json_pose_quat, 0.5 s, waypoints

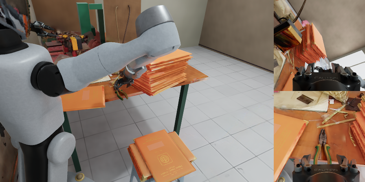R 423 -218 57, 38 45 -81, 77 -64 0, 70. L 459 254 336, 26 -94 -20, -37 -29 88, 46. Camera -380 -614 590, 80 30 -52, 36 -93 1
{"right": {"position": [0.423, -0.218, 0.057], "rotation": [0.130, -0.861, -0.404, -0.282], "gripper": 0.070}, "left": {"position": [0.459, 0.254, 0.336], "rotation": [0.591, 0.772, -0.071, 0.221], "gripper": 0.046}}

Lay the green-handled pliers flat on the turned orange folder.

{"right": {"position": [0.444, -0.190, 0.014], "rotation": [0.134, -0.861, -0.403, -0.280], "gripper": 0.067}, "left": {"position": [0.459, 0.255, 0.335], "rotation": [0.591, 0.772, -0.072, 0.221]}}
